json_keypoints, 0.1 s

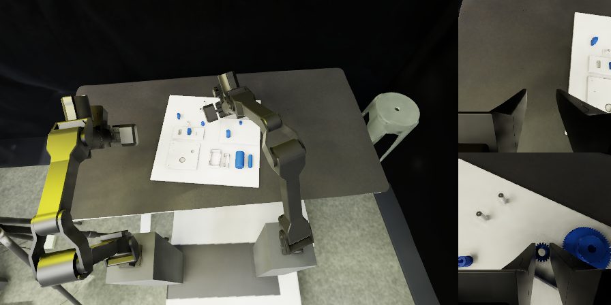R 509 -77 49, 55 19 -81, 33 -94 0, 12. L 330 277 182, 57 0 -82, 1 -100 0, 32. Camera -115 -49 865, 47 -3 -88, -8 -100 0
{"right": {"points": [442.9, -100.5, 146.2, 503.5, -62.2, 48.7, 514.0, -92.4, 48.6]}, "left": {"points": [261.6, 276.4, 280.4, 329.8, 250.7, 181.6, 329.5, 302.8, 181.6]}}

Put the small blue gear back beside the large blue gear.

{"right": {"points": [440.8, -101.0, 143.3, 503.6, -69.8, 45.4, 510.1, -88.7, 45.5]}, "left": {"points": [261.7, 276.4, 280.3, 329.8, 250.9, 181.5, 329.5, 302.6, 181.5]}}
